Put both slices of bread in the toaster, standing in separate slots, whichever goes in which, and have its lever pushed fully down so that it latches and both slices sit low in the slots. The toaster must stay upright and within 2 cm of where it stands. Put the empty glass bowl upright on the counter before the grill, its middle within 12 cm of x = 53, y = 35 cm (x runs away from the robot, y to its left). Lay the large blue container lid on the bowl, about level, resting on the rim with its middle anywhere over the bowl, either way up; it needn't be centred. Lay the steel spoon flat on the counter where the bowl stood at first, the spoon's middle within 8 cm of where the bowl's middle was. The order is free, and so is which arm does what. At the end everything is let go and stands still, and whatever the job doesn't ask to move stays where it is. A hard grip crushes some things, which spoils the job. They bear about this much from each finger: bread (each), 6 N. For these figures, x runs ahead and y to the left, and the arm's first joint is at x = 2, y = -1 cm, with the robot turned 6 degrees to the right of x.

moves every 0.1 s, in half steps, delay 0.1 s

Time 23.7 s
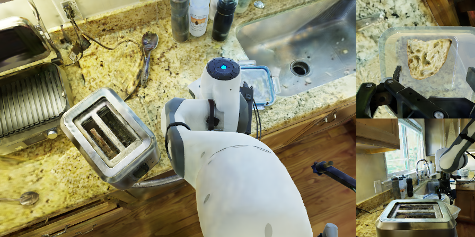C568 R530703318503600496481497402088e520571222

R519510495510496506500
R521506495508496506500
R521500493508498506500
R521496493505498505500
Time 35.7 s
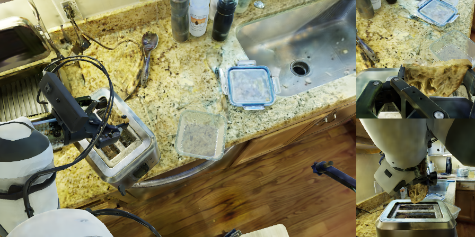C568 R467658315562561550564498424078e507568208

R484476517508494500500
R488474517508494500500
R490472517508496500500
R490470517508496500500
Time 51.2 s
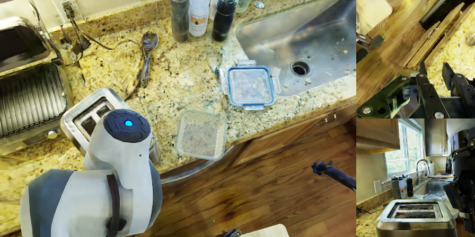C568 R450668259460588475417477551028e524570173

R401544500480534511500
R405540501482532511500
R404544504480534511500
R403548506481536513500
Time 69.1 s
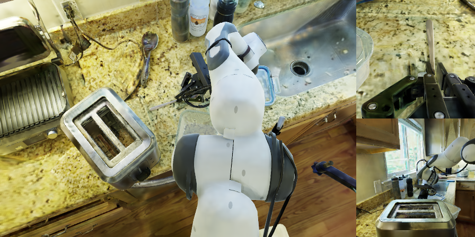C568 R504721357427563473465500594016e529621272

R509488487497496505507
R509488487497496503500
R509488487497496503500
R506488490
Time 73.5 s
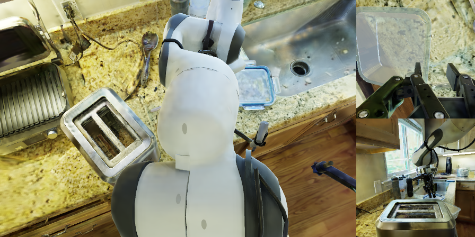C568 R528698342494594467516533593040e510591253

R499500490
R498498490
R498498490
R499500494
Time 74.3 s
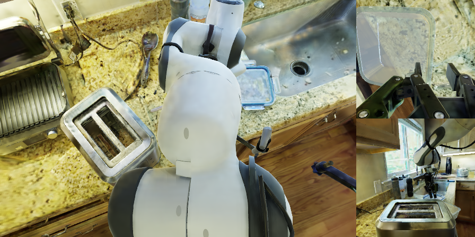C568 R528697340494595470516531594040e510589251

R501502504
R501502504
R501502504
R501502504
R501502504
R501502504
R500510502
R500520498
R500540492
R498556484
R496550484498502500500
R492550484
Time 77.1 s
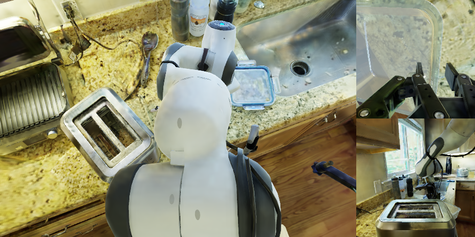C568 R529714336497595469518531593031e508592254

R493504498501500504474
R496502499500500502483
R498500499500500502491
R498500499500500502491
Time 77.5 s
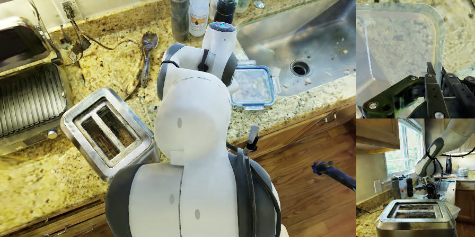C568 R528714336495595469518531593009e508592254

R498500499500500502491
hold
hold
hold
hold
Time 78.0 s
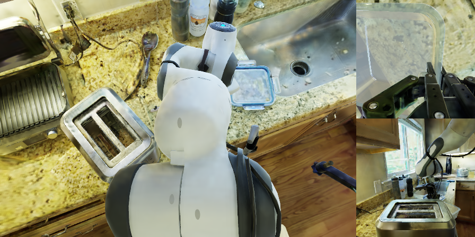C568 R527714336494595469517531593009e508592254

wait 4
R500494498
R500486498
R500460500
R500432500
R502388500
R501350498
R504318493
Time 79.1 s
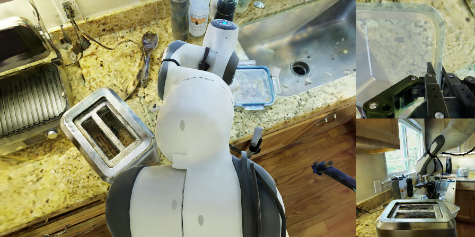C568 R526710336493595471517530594009e509589252

R511348493495500495491
R512344491494502493491
R506346484493504489491
R501334479493504489491
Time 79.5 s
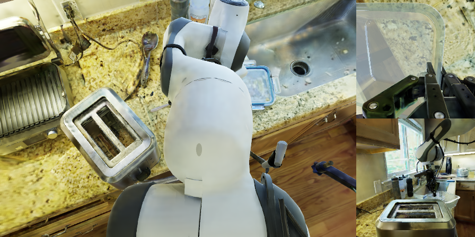C568 R525690336490595472515530594009e512583244

R487328466495506489491
R476324453495506489491
R485366456495506489491
R473384441495506489491
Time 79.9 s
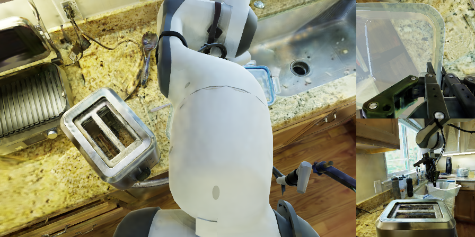C568 R521671332489595472516530594009e514577236

R461398425493508487491
R451418413493508487491
R445430407493508489491
R447440406496506491491
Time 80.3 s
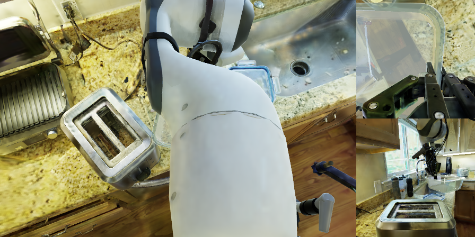C568 R511658324490595471519531593009e516572226

R471454425496506491491
R473462424498506490491
R471468425498508490491
R461472419498508490491
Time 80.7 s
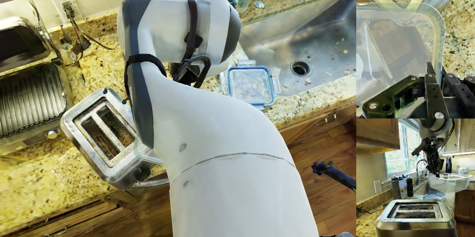C568 R504655315490595470519532593009e518569217

R471474435500506492491
R466478438502506491491
R464482439502506491491
R455486435502508491491
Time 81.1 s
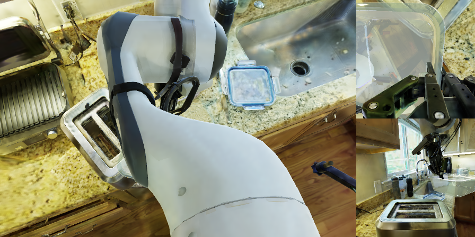C568 R495654304489594469521533592009e521567209

R466486449502506491491
R463486450502508493491
R457486451502508493491
R446486450502508493491
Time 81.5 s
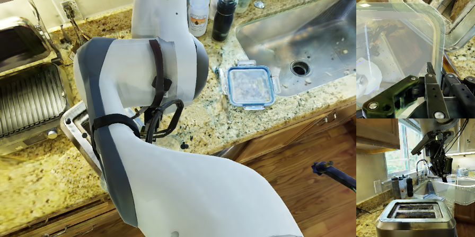C568 R488655296490594468522533592009e523567204

R457484459503508495491
R448484464503508495491
R440486466501508498491
R425488465501510498491
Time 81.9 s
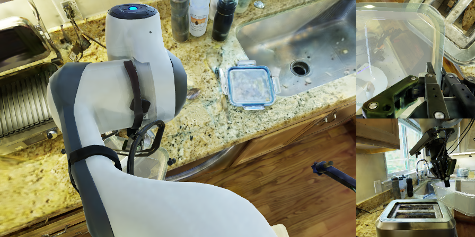C568 R480656290492595469523532592009e524566200

R440486474500510500491
R433486480500510500491
R428486483500510500491
R416488486500510500491
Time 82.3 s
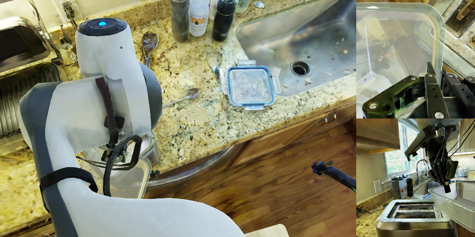C568 R469657285492595470524531592009e523566198

R432486490500508500491
R425490498498508499491
R421492506498510499491
R407494509498510499491
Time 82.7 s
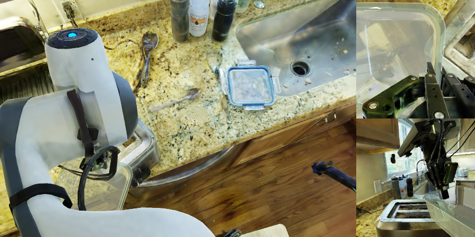C568 R459658281491595471525531592009e522566199

R423490513498508499491
R417488523498508499491
R411486531498508499491
R400486536498510499491
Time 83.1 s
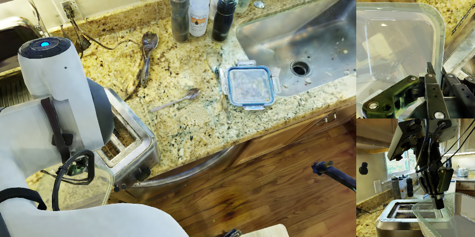C568 R448661280491595471527531591009e518566202

R416486534498508499491
R412490535498508499491
R407492540498508499491
R397494542498508499491
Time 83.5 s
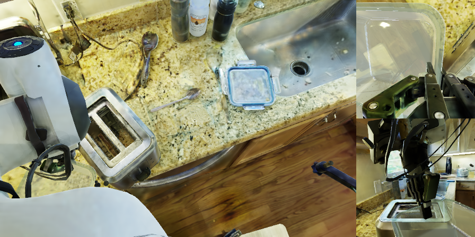C568 R436663282490595471528531591009e512568208

R413490539498508499491
R411496541498508499491
R408500544498508499491
R400504546498508499491
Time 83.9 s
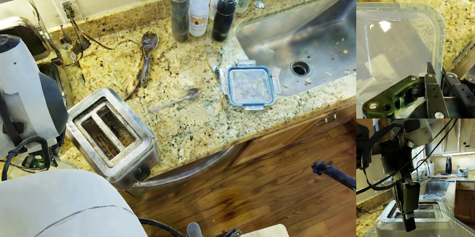C568 R426665284490595471529531591009e506569213

R415500540498506499491
R413510540498506499491
R413518540498506499491
R406526542500506498491
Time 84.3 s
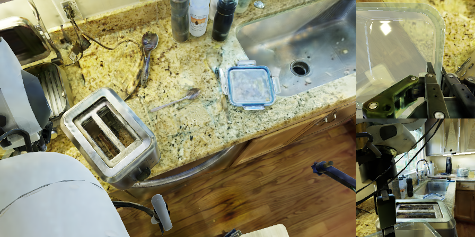C568 R415669288489595471530531590009e498573220

R424516536500506498491
R428528535500506498491
R434540533498506499491
R432550534498506499491
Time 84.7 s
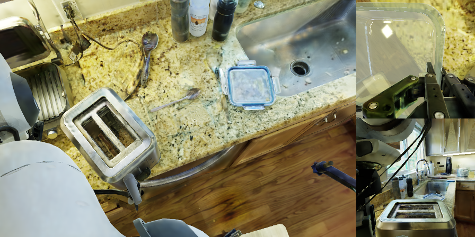C568 R406676290489595471530531590009e492577226

R437564530
R445574528
R451578525
R460554522
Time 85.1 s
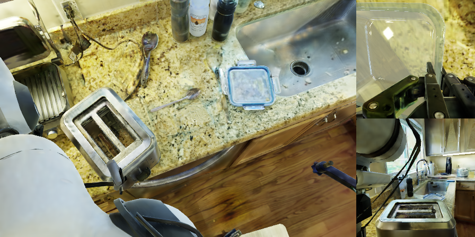C568 R401688292489595470531532590009e487581230

R466552521
R470552520
R473556517
R475544517
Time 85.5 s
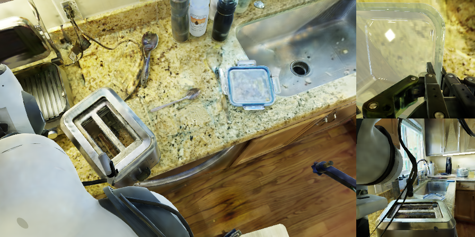C568 R399700293489595470533532589009e482586234

R479540514
R481532513
R481526513
R483520513
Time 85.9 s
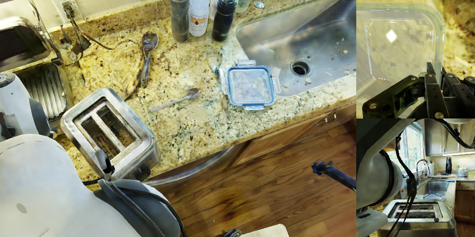C568 R399707293489595470533532589009e480589237

R482514511
R484510510
R484506510
R484506510
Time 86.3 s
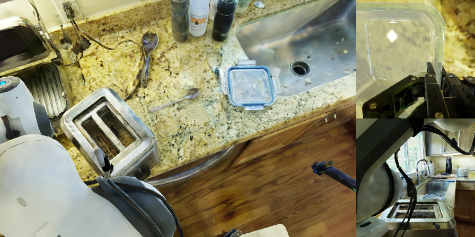C568 R398712293489595470533532589009e479591238

R484504510
R484502510
R484500508
R484496508
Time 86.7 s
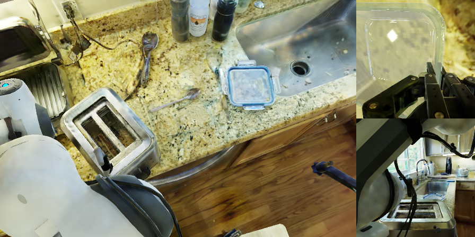C568 R398714293489595470533532589009e478592238

R484492508
R486492510502498500531
R486492510502498500531
R486492510502498500530
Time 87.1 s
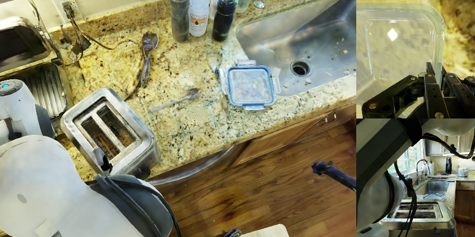C568 R398714293489595470533532589015e478592238

R496498507500498498520
R505506503499500496511
R509510502
R506510500
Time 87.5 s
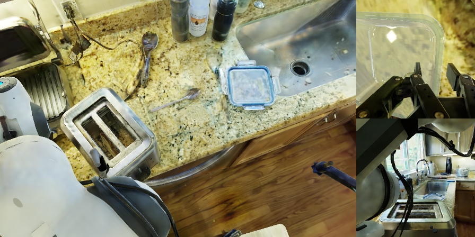C568 R396712294489595471533531589040e477592238

R502508500
hold
hold
hold
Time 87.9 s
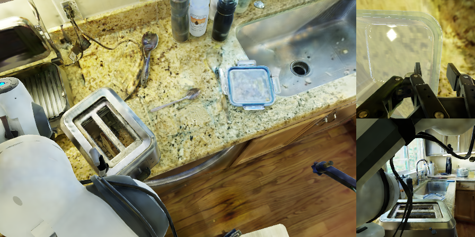C568 R396714295490595471533531589040e477593238

hold
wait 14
R505488503
R506476507
R507446513500498500488
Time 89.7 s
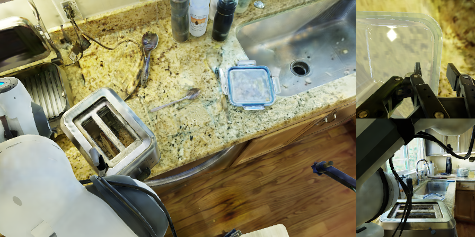C568 R396713295489595471533531589040e477592238

R509416518500496500488
R509382520502490500491
R511360520503486497500
R517348518505482497500
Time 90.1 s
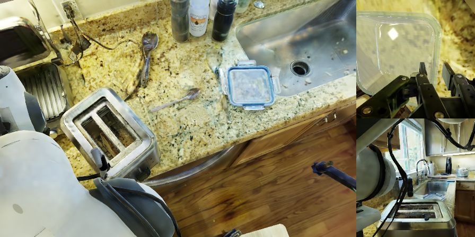C568 R397699296491595470531532590028e480589236

R523344517505478497500
R541354523505476497500
R557366531505474497500
R572400542505476497500
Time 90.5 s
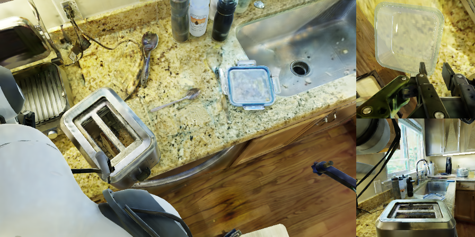C568 R400678298495596471524529593028e484584233

R580430548503478497500
R583452549504478499500
R558474535502482500500
R560484534502484500500
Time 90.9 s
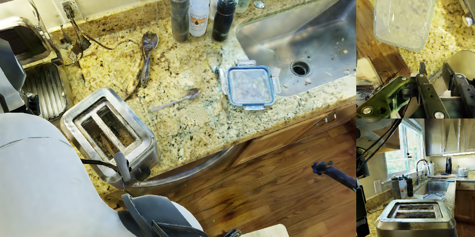C568 R411666303499596473516527595028e488581231

R567488537502482500500
R581488543504480499500
R567490537502484500500
R571494536502484501500
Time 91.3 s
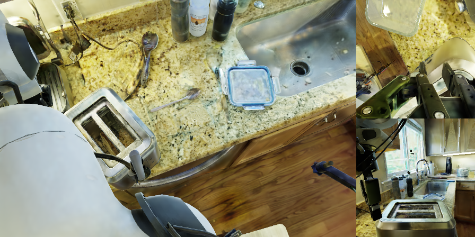C568 R420664309501596473511526596028e491580232

R575498535504482501500
R586502538504480501500
R573504529502484501500
R575506528502484501500
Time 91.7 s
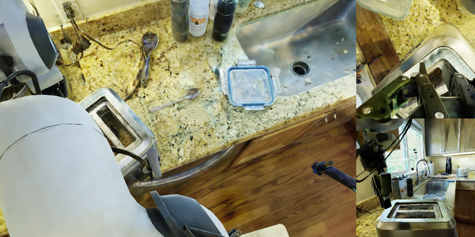C568 R430663315503597475506525597028e493580232

R580508531504482501500
R589510535504480501500
R571508529504484501500
R572510531505484503500
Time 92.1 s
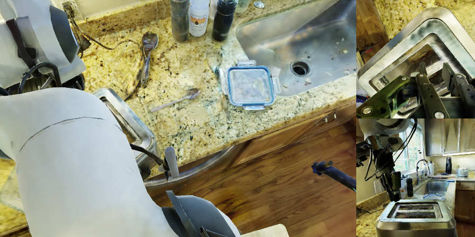C568 R441664320504597476500524597028e496579233

R575512535507482502500
R583516543507480502500
R569514536507484502500
R569516538507484504500
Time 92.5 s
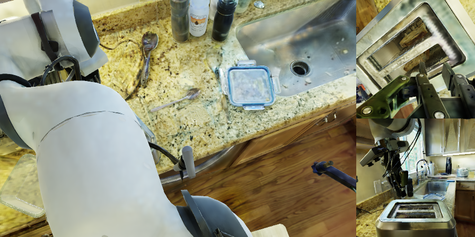C568 R452664325506597477495524597028e498579234

R572518542509482504500
R580520546511480503500
R567518537509482504500
R569518538509482504500
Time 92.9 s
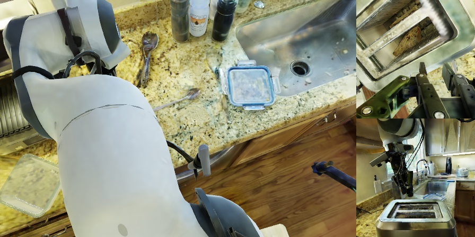C568 R462666331506598479490522597028e501578235

R572520542509482504500
R580522546509480504500
R565520537509482504500
R568522541509482504500
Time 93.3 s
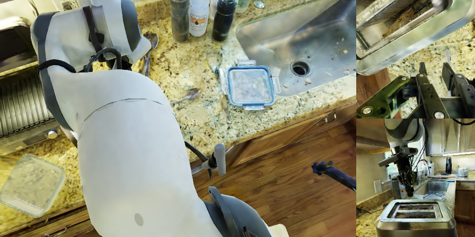C568 R473668336506598482484519597028e503578235

R569526544509482504500
R577530551511480503500
R565528544509482502500
R565536545509482502500
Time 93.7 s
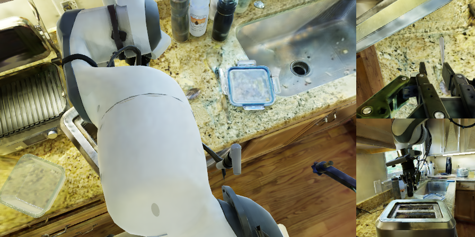C568 R483670341505599485478516596028e505579237

R566542549509482502500
R574548556511480501500
R561542546509484502500
R559552545509484502500
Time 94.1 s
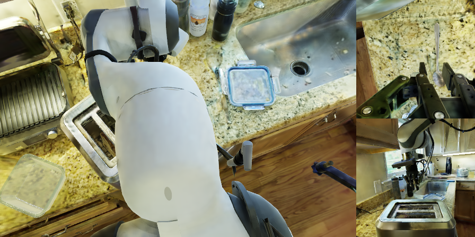C568 R492673347505599488473512595028e507580239

R556560544509482504500
R559570545511482503500
R546558536509484504500
R536568530507486504500
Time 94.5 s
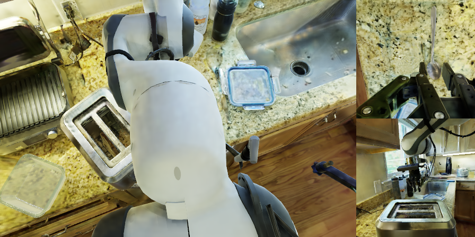C568 R501680352505600492467509594028e508582242

R528578528508488506500
R525588527510488508500
R518574522508490508500
R512572515506492509500
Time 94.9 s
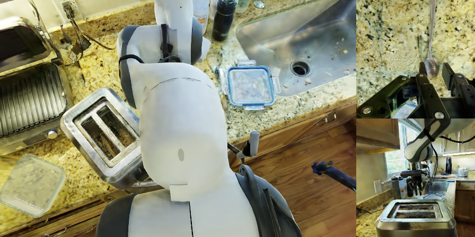C568 R506690355505600495464506593028e509584245

R505562513506494509500
R501558512506494509500
R499554511506494507500
R499548511506494507500
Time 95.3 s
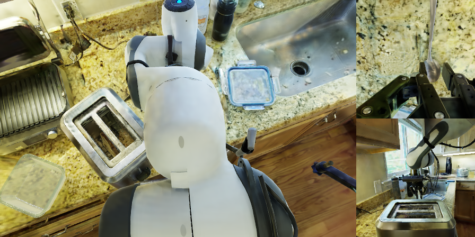C568 R508698356504600496463505593028e509586248

R498540509506494507500
R498536509506494507500
R498532507506494507500
R496532507504494507500
